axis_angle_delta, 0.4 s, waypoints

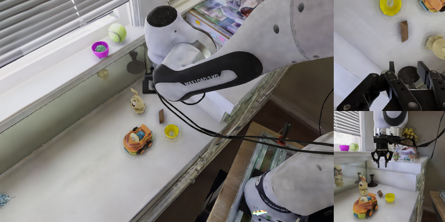R 476 -108 197, 5 -16 -99, 86 50 -4, 44. Camera 234 301 828, 26 -45 -86, -86 -52 1

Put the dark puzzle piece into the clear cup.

position: 1.3 1.3 -13.2; rotation: 0.77 0.29 0.57 11.8; gripper: 4.4
